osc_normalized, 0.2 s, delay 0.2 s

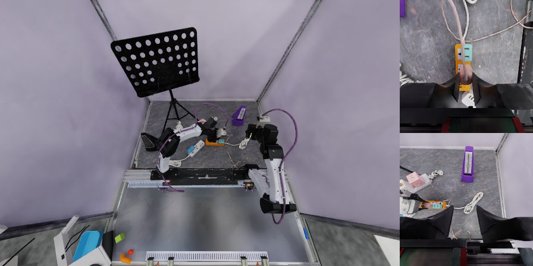R 236 -304 262, 87 0 -49, 1 -100 0, 63. L 257 -84 84, -3 -64 -77, -100 5 0, 27. Camera -151 35 941, 48 0 -88, 0 -100 -1

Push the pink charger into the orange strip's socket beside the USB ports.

[0.000, 0.000, 0.000, 0.000, 0.000, 0.000, -0.41, -0.001, 0.001, -0.003, 0.000, 0.000, 0.000, 0.69]
